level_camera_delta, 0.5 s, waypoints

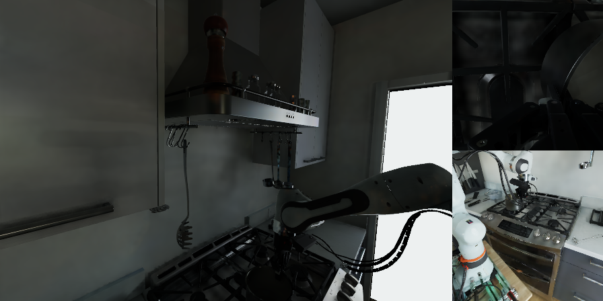R 216 548 661, -12 98 -14, -69 -18 -70, 7. Camera 703, 0 9 100, 100 -2 0

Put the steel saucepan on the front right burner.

R638475659502500501493
